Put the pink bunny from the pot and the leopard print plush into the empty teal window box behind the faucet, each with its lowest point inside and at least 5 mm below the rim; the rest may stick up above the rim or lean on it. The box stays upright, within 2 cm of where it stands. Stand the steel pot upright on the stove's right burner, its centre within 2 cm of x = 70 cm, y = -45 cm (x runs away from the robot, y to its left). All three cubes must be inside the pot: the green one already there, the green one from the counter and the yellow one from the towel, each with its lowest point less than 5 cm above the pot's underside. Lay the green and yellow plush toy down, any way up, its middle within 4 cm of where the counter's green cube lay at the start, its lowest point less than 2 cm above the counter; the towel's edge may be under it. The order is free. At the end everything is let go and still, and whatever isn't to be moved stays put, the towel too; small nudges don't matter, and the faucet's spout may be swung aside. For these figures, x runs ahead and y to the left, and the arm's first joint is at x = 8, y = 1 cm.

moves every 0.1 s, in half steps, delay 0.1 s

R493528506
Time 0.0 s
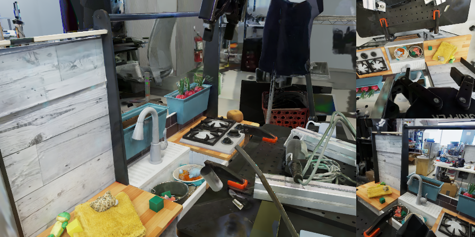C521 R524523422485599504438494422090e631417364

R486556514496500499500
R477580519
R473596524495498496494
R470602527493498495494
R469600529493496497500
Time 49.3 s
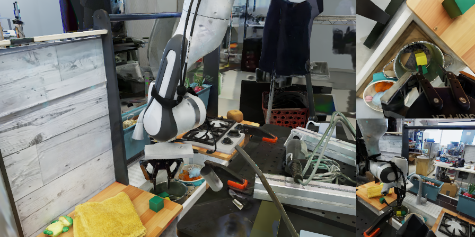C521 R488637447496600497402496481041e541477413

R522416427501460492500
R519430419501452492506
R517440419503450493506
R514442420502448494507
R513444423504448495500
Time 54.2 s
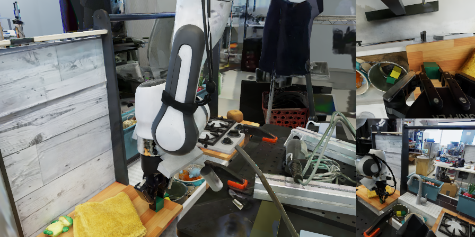C521 R487632416501600500438500421029e538469398

R492508499499500502471
R494506500
R496508499
R499508497
R499506497
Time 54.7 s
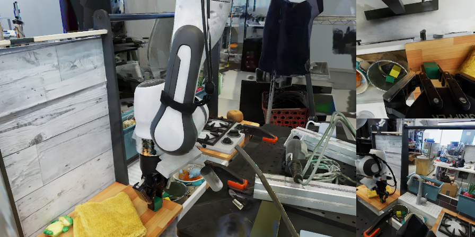C521 R486632416500600500438500421029e538468398

R501484498
R501460498
R501414498
R501368498
R509374495
R521398491
R532434489498500495490
R535460488496500494490
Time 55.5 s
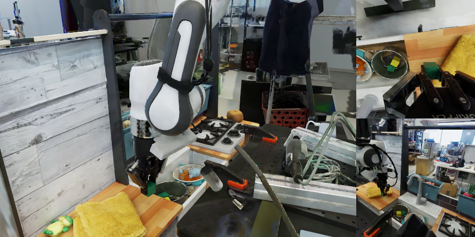C521 R481619418497600501438499422029e541460397

R534474490498500495490
R530476490498500495490
R520474493
R512476496
R505482498
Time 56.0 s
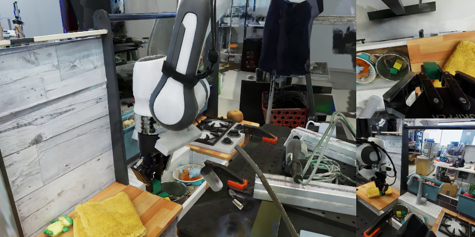C521 R485617416499600500438499422029e543457397

R503492499
hold
R498506499
R497508501
R496508500
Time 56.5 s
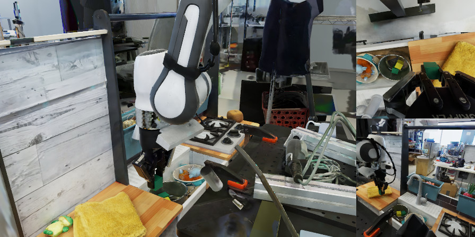C521 R486614416500600499438499422029e545454397

R496508500
R496508500
R496508500
R496508500
R493506502
R493504502
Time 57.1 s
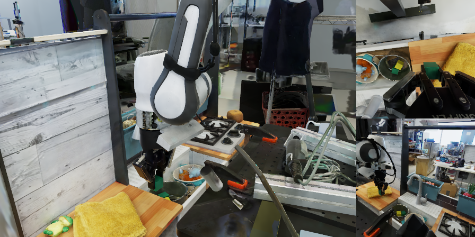C521 R487615416500600499438500422029e544454397

R490502503
R493502502
R495502502
hold
hold
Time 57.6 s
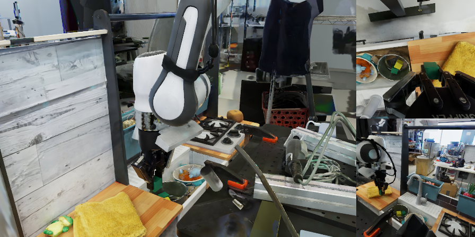C521 R486615416500600499438499422029e544455397

hold
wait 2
R516506526498496499490
R532514549498494499490
R543518564496494500490
R550522580493492497490
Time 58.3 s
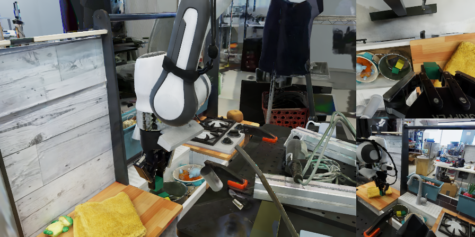C521 R487616419500600499440500420029e544455399

R551524583488492493490
R543522571486492492490
R533524569484490487490
R526528570482488486490
R519528567484488485490
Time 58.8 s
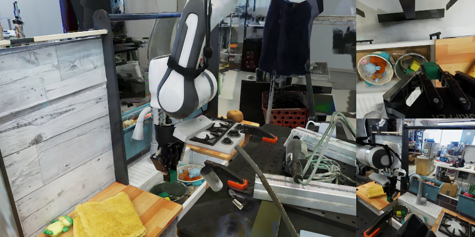C521 R497621434505600493443498418029e547459411

R512550556488490491490
R507572543492494493490
R504568523493494495490
R501578509495496496490
R497578503
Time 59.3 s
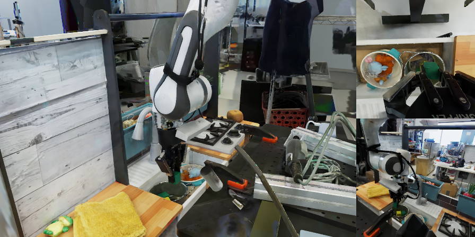C521 R500630444510599488445496416029e548468419

R495568502
R492562503
R491554505
R491546507
R493540508
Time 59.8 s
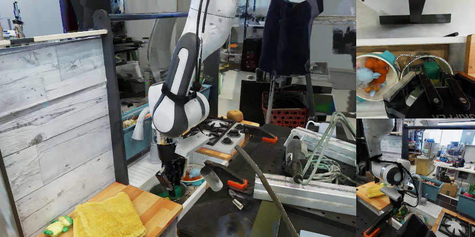C521 R500642443512598487446495416029e545479420

R493532506
R493524506
R493520506
R493518506
R494518504
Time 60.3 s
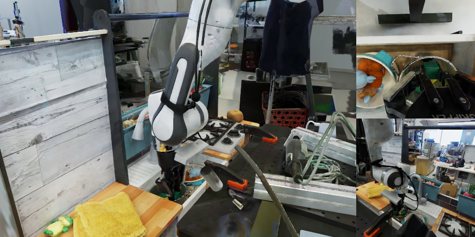C521 R499647443512598487446495416029e544484421

R497524503
R499522502
R502522501500498500514
R504522501500498500509
R504522500500498500509
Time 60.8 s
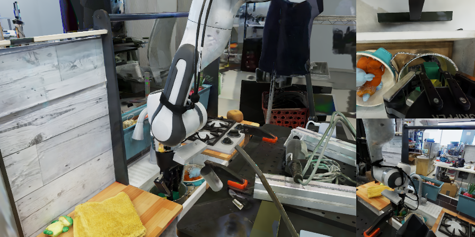C521 R498647444511599487446495416032e544485421

R502518501
R499510504
R496502505
R497498503
R499496502
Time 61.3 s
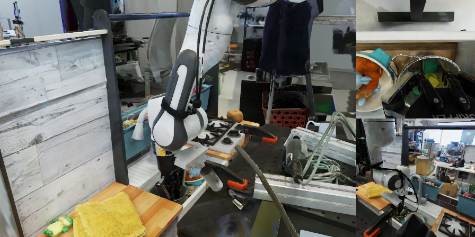C521 R499650443512599488447495415037e544488421

hold
hold
R501498498
R501498496
R501498496
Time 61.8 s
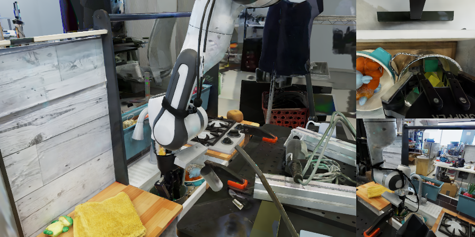C521 R499650444511599487447495416037e545488422

hold
hold
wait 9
R499496502
R501456503
R503416503
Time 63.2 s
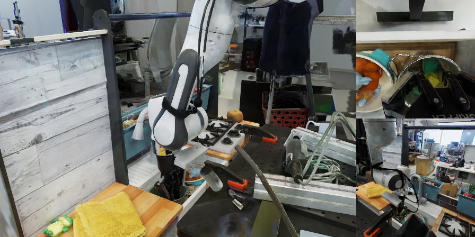C521 R499650443511599487446495416037e545486422

R505382498
R509360488
R517366446501498498516
R524380406501496498516
R512406387502496501528
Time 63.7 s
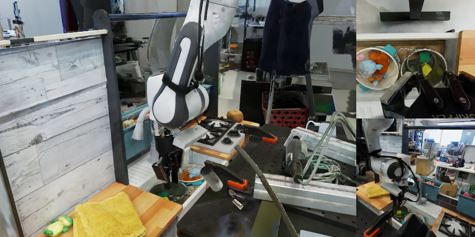C521 R497632442509599489447495415045e547472419

R495426388504496506518
R481440400505498509515
R487458435503500508509
R471460454508500512512
R456458465510500517512
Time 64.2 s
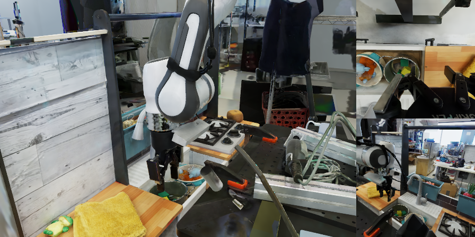C521 R495621423506600492450496414070e546458408

R440454466513500520509
R453460473511500515500
R447466471512500513509
R438472471512500513509
R426476471513500516506
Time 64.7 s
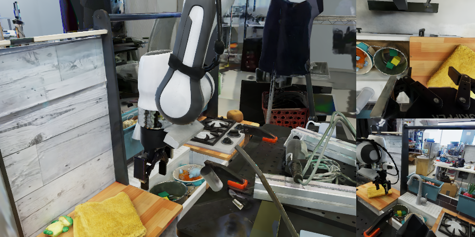C521 R484614416494600499451497413086e545454400

R438482478510500513500
R432490477512500513500
R421496477513498516500
R409502475514498518500
R422510480511498515500
